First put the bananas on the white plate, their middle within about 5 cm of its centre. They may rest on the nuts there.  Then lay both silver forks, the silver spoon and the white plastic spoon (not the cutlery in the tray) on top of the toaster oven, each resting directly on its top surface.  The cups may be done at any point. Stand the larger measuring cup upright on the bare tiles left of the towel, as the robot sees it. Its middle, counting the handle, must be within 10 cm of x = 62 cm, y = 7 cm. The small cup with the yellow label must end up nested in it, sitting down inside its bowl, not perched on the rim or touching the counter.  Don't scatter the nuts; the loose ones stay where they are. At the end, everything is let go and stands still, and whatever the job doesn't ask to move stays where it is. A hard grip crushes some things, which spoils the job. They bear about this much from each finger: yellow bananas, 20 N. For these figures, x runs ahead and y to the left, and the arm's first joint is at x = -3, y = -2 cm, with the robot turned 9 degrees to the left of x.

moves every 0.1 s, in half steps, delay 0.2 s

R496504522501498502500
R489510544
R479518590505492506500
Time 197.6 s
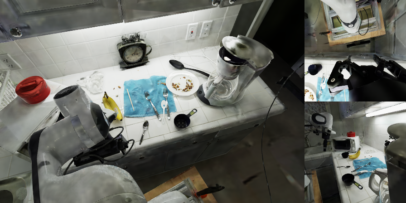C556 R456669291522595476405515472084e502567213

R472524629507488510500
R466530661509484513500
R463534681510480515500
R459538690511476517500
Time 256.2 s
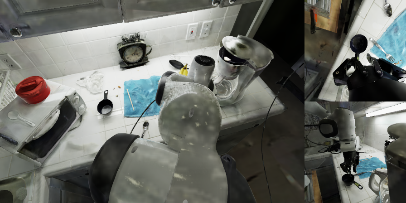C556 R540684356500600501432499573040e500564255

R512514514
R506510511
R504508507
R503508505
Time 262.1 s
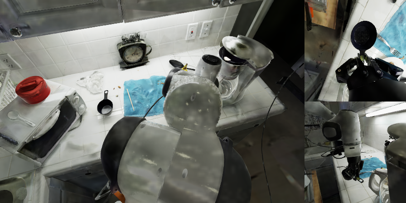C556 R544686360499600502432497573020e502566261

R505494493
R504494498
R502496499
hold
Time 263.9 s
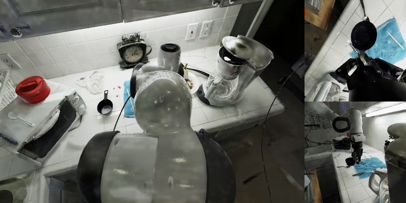C556 R502680369501600502414500551020e495564259

R332508542506450499490
R334512550506448499490
R333516557506448499490
R332516562506448499490
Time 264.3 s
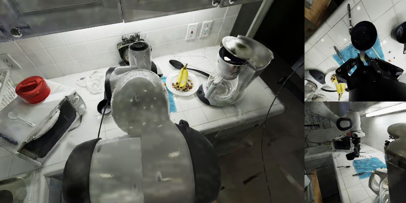C556 R473679372501600504404500527020e489565261

R328514564507450501490
R327508567505454502490
R327504567504458500490
R347504561503464501490
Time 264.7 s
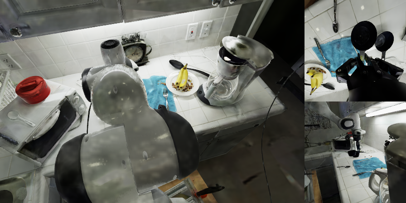C556 R450678377501600507400500506020e485568267

R366508554500470500490
R403524543498478501490
R432538535498484501490
R462552526498490501490
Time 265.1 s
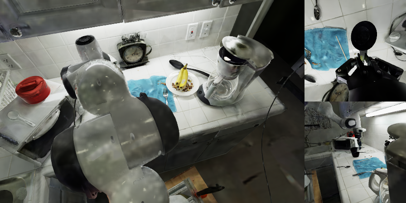C556 R429677383500600510400501492020e479572275

R479560520498492501490
R483558515499494503490
R485554515501494502490
R485550515502494504490
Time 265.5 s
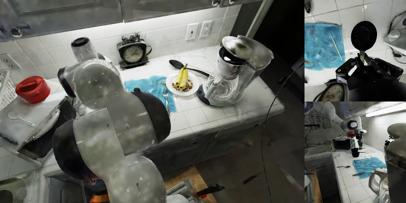C556 R426683385501600508401502490020e477575279

R487546514502494504490
R486536512502496504490
R488526511502496504490
R488518511504496503490
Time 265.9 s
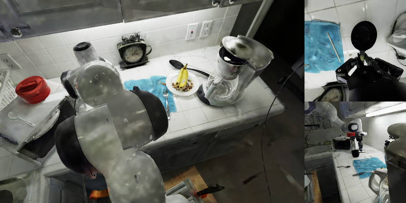C556 R426688385501600507401502489020e476576282

R489514510504496503490
R489514510504496503490
R488514508502496504490
R489514506
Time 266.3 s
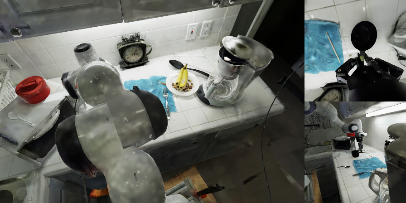C556 R426689386501600508401502489020e476577282

R493512504
R494506501
R496502500
R496498500
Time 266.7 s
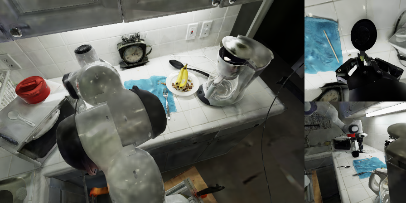C556 R425691387500600509401501488020e475577283

R497496499
R498496501
hold
hold
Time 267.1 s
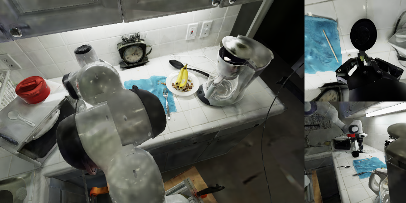C556 R425691387500600509401501487020e475578283

hold
hold
hold
hold
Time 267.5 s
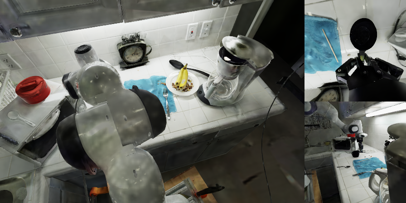C556 R424691387499600509401500487020e475578283

hold
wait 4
R501500497500500500521
R501500497500500500521
R501500497500500500521
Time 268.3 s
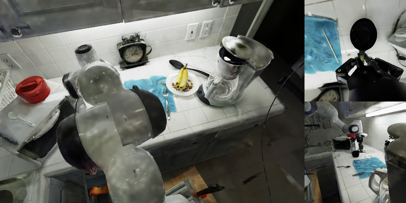C556 R425691387499600509401500487020e475578284

R501500497500500500514
R501500497500500500505
hold
hold
